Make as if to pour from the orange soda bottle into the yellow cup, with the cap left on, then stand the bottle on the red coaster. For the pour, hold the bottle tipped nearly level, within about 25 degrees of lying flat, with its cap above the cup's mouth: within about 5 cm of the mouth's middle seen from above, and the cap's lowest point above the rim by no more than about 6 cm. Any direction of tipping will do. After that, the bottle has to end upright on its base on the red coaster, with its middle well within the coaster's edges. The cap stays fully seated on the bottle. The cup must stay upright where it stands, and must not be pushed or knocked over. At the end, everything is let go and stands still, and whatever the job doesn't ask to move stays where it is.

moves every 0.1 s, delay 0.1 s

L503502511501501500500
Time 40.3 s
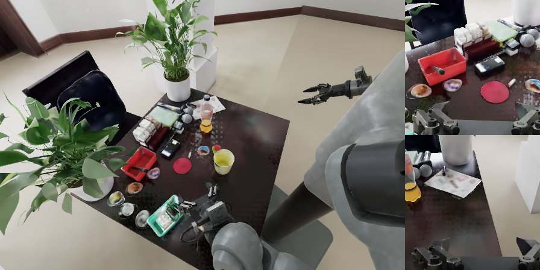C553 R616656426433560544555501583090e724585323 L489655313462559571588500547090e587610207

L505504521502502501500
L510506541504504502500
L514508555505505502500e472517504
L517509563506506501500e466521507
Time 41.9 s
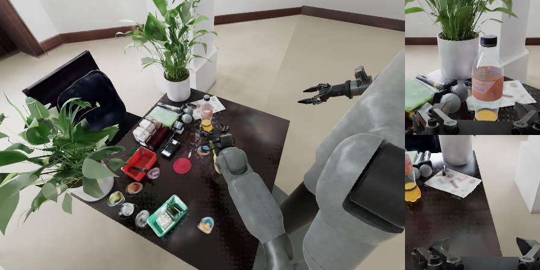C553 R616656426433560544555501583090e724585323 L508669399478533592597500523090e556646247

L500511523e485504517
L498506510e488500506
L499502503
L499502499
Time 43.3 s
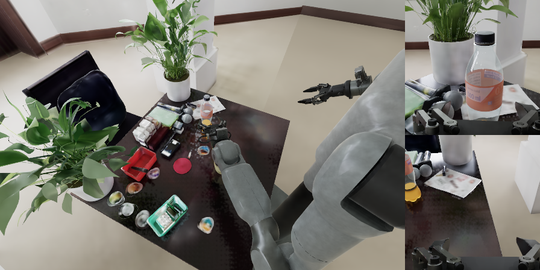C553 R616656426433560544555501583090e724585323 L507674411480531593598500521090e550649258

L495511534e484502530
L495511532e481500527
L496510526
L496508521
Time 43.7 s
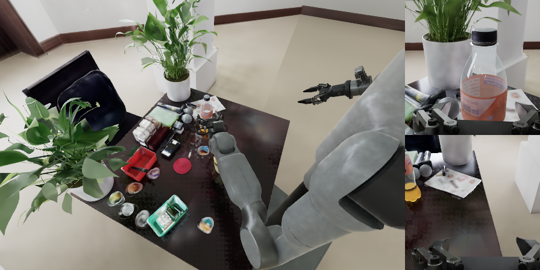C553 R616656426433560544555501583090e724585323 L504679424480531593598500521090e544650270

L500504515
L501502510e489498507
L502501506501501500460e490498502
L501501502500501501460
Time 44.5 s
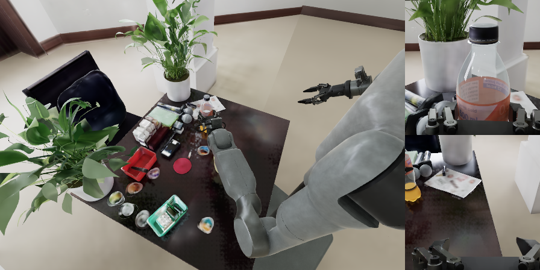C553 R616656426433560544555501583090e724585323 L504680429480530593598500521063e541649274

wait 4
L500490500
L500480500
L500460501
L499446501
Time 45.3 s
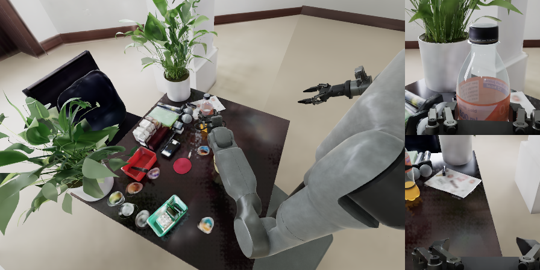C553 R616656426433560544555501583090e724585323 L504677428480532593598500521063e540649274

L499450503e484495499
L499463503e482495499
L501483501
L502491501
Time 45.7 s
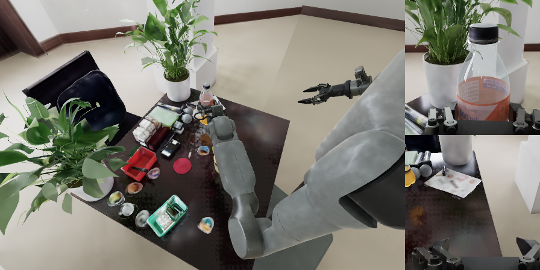C553 R616656426433560544555501583090e724585323 L503662429480531593598500521063e536648274

L501496501
L500496501
L500496501
L500497501
L500498500
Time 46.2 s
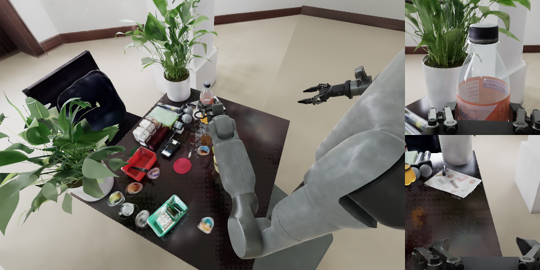C553 R616656426433560544555501583090e724585323 L504661429480531593598500521063e536648274

hold
hold
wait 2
L499500491499501503490
L498500481498501505490
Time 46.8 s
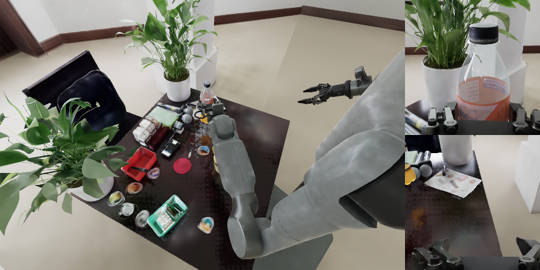C553 R616656426433560544555501583090e724585323 L504660428480531593598501521063e535647272

L497501461494502512490
L497501446491504518490
L497499441490505522490
L499498444490506523490
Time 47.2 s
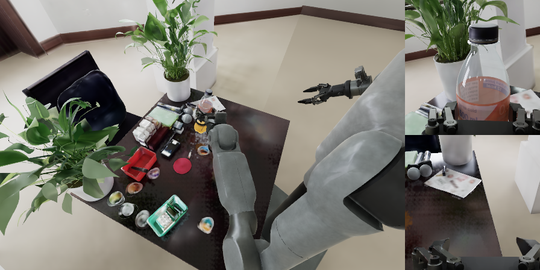C553 R616656426433560544555501583090e724585323 L501661411477535591596523516063e529642257

L500500449490506523490
L499503452489506524490
L501508457489506523490
L500510459489505523490
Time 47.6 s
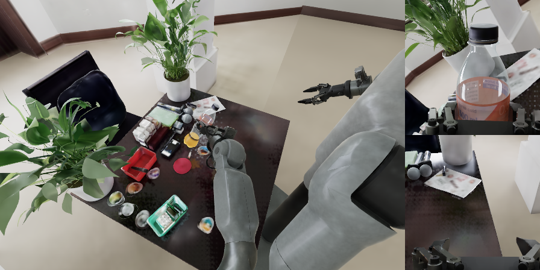C553 R616656426433560544555501583090e724585323 L499661390471539587583556502063e520629238

L500514462488505524490
L500516465488506524490
L500519469489506523490
L499521470489505523490e500488488
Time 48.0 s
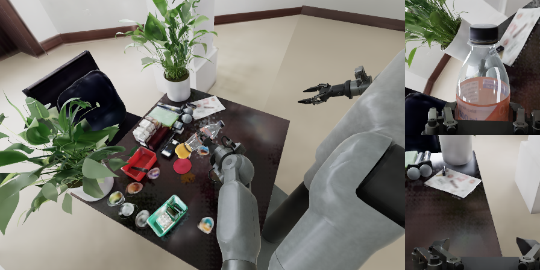C553 R616656426433560544555501583090e724585323 L498666375463541583557581486063e515617228

L499524473489505523490e505495490
L498527473488504523490
L498525477489504521490
L499522481490504518490
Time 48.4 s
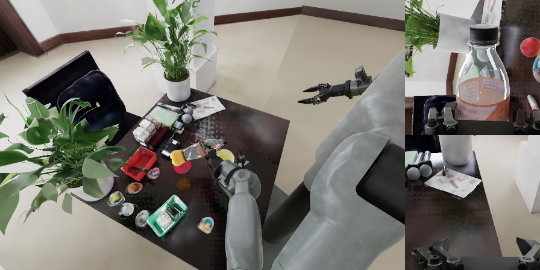C553 R616656426433560544555501583090e724585323 L498674365455539581525592470063e515614225

L497515488493502513490e518509493
L498511492496500507490e519511494
L499505497
L498503498
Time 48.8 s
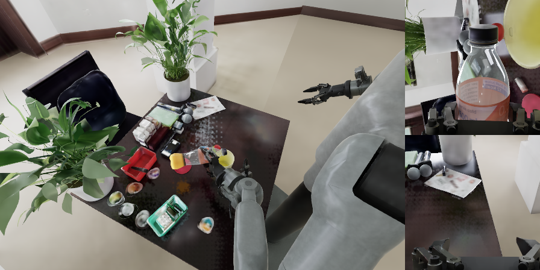C553 R616656426433560544555501583090e724585323 L497679361452538579508592461063e519616223

hold
hold
hold
hold
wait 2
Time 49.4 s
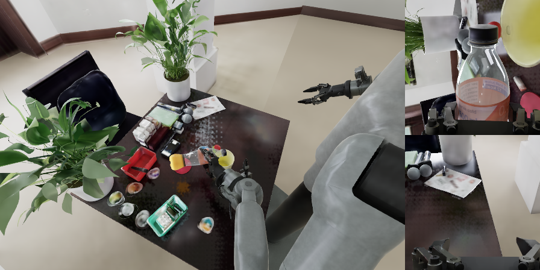C553 R616656426433560544555501583090e724585323 L497680361451538579508592461063e520616222

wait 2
L500497501501500496490
L499495501502500491490
L497487501505500484490e509492487
L495482501506499478490e509488483
L494479500507498475490
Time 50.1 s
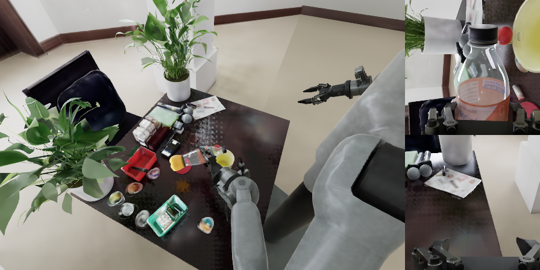C553 R616656426433560544555501583090e724585323 L497677361460544580531589466063e521613219

L494476502508500475490
L492477502507500475490
L491477502507500475490
L490476503507500474490
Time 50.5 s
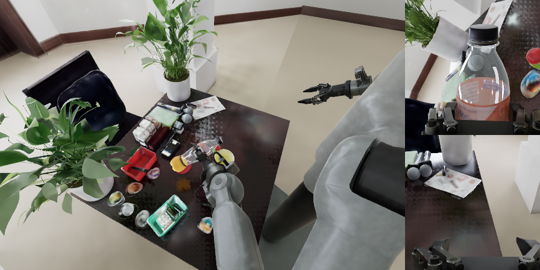C553 R616656426433560544555501583090e724585323 L495670362476547585561575475063e520607215

L488478503506499474490e500496497
L483478504506499475490e501503501
L482479505507499474490
L475483507507499475490
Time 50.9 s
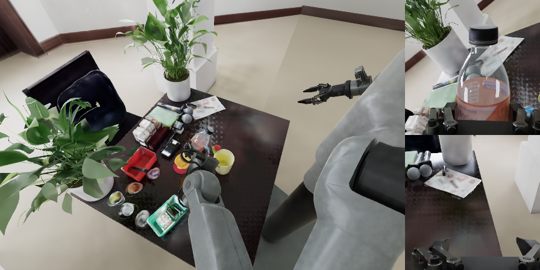C553 R616656426433560544555501583090e724585323 L492661364495546589586547481063e519606215

L471486509508498474490
L468498510507498474490
L466510511507499474490
L472530509505499482490
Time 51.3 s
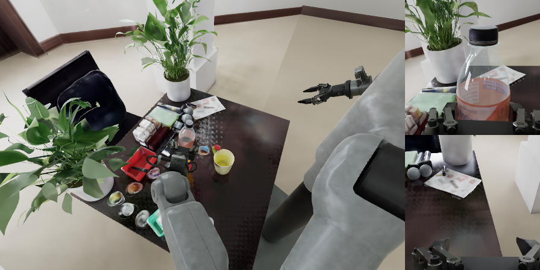C553 R616656426433560544555501583090e724585323 L482658368510535593598512485063e517613222

L478545506502498491490
L490545502500499496490
L495536501
L498522500
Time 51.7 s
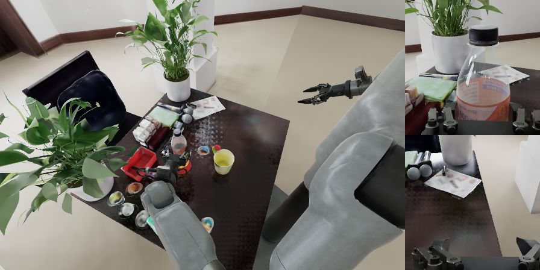C553 R616656426433560544555501583090e724585323 L475673370512531594599501487063e517623232

L500514500
L500506501e504506505
L501503501e504506504
L501501501
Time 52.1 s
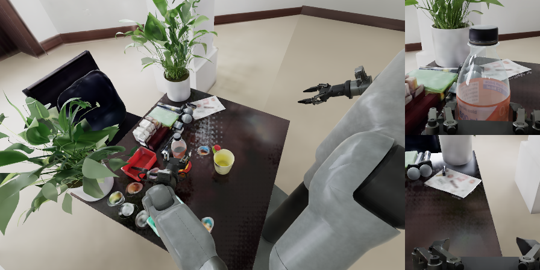C553 R616656426433560544555501583090e724585323 L475678370512531594599501487063e518626235

L502501500
L502501500
L502501500
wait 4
L501501500500500499515
L501501500500500499515
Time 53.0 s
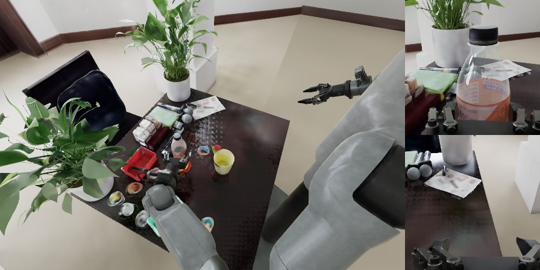C553 R616656426433560544555501583090e724585323 L475678370512531594599501487063e519626235

L501501500500500500513
L498499500500500500505
L498499500
L498498500
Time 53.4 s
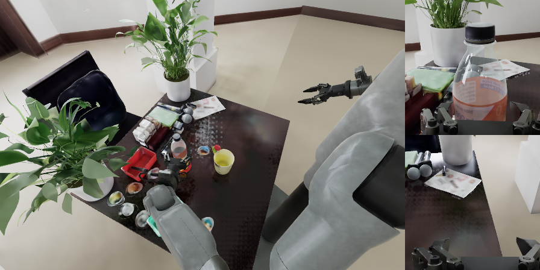C553 R616656426433560544555501583090e724585323 L476679370513531594599500486076e519626235

hold
L498497491500500500513
L497495482500500500513
L495488466500500501509
L494481457
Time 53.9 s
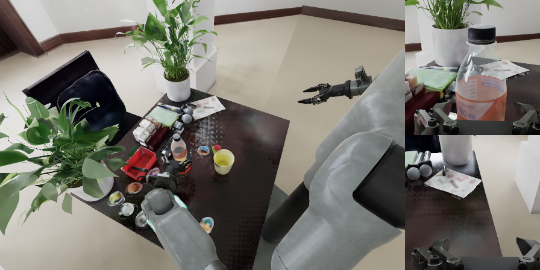C553 R616656426433560544555501583090e724585323 L475677365513530595599499487088e519624231

L494478457
L495476462
L498481474
L499488484
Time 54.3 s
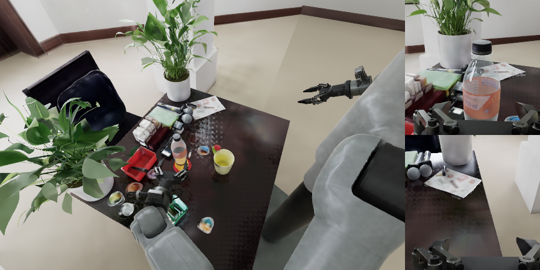C553 R616656426433560544555501583090e724585323 L472669349512530595599500487089e520613220

L501494494
L500497498
hold
hold
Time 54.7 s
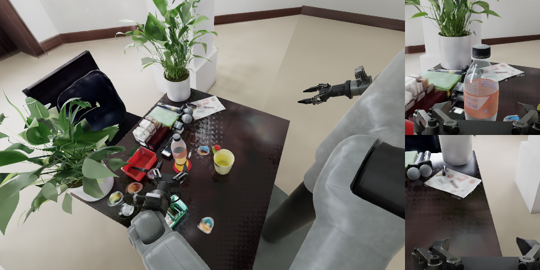C553 R616656426433560544555501583090e724585323 L472667347512530595599500487089e520610217

hold
hold
hold
hold
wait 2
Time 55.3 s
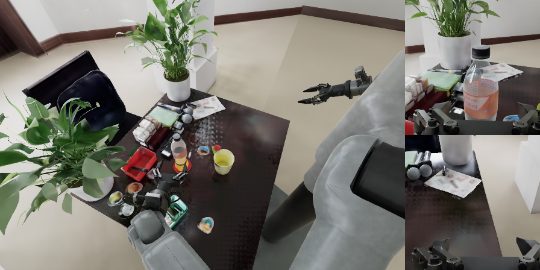C553 R616656426433560544555501583090e724585323 L472666347513530595599500487089e520610217

hold
hold
hold
hold
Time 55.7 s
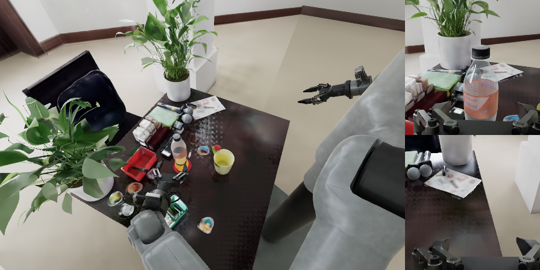C553 R616656426433560544555501583090e724585323 L472666347513530594599500487089e520610217

hold
hold
hold
hold
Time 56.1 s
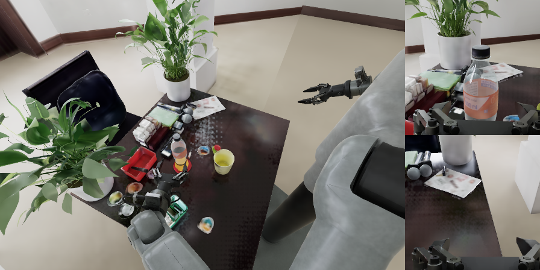C553 R616656426433560544555501583090e724585323 L472666347513530594599500487089e520610217

done
